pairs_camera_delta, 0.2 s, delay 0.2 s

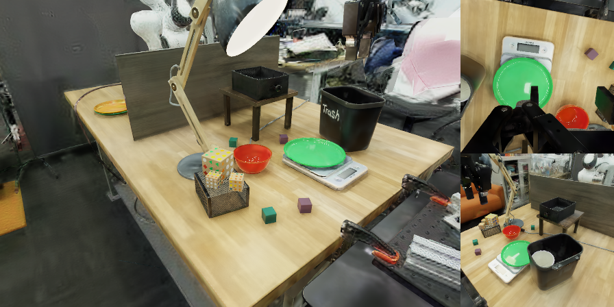R 268 -206 571, 4 91 42, -70 32 -64, 63. Camera 434, -2 -87 -49

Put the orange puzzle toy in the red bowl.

position x=-20 y=+32 z=+51 rotation rx=+4.0 ry=+13.0 rz=+8.1 grip=-11
